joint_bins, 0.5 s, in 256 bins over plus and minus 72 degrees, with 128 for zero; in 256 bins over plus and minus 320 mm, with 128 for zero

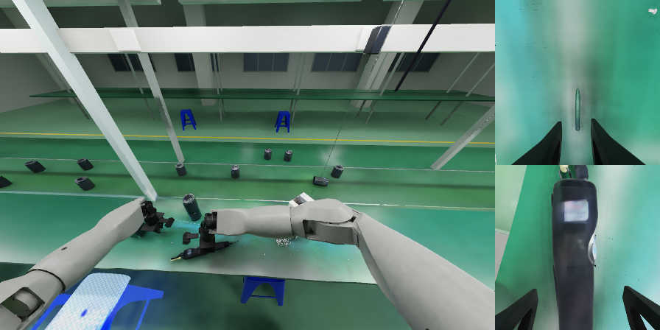R joints -65 -3 104 74 -33 -42 35, 450 272 57, -8 34 -94, 96 26 2, 74. L joints 28 60 -45 -70 -23 -1 69, 545 551 28, 0 1 -100, -100 7 0, 25. Torso joints -255. Base. Camera 156 58 789, 79 0 -62, 0 -100 0

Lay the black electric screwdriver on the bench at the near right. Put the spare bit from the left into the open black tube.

139 129 122 121 143 131 134 97 128 126 127 131 127 126 126 72 128 128 128 128
